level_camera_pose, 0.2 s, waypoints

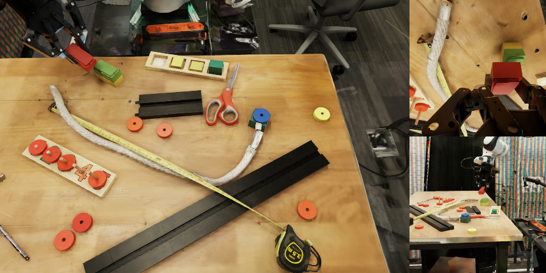R -295 445 447, 37 91 -20, 52 -3 85, 32. Camera 541, -1 89 46, 100 1 0
R426611362537591480552497585032

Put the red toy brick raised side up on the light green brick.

R435614364556576465553500585000
